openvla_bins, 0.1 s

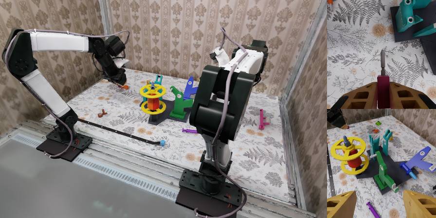R 163 -113 723, -57 -3 82, 76 -38 52, 53. L -205 -119 925, 25 53 81, 88 23 -42, 12. Camera 598, 0 -82 -58

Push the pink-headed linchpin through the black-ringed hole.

128 128 128 128 128 128 147 137 122 116 128 123 123 0
